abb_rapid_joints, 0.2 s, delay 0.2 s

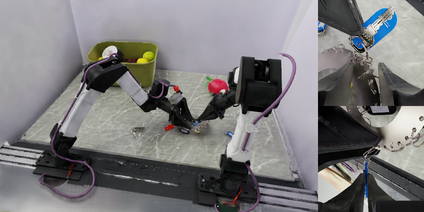R joints -3 91 55 -53 -43 18, 234 -192 106, 4 68 -73, -31 -69 -65, 4. L joints -46 131 70 44 69 25, 236 -159 70, -43 -90 -10, -88 44 -16, 30. Camera -452 -143 705, 77 14 -62, 17 -98 0
T_ROB_R: MoveAbsJ [-2.8,91.0,55.4,-53.3,-43.3,17.7], vmax, fine, tool0;
T_ROB_R: g_MoveTo 3.5;
T_ROB_L: MoveAbsJ [-46.0,131.4,70.4,43.9,68.9,24.7], vmax, fine, tool0;
T_ROB_L: g_MoveTo 30.3;

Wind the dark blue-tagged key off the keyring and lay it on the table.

T_ROB_R: MoveAbsJ [-2.8,91.0,55.4,-53.3,-43.7,17.7], vmax, fine, tool0;
T_ROB_R: g_MoveTo 0.0;
T_ROB_L: MoveAbsJ [-46.0,131.2,70.9,44.5,69.7,24.3], vmax, fine, tool0;
T_ROB_L: g_MoveTo 29.8;
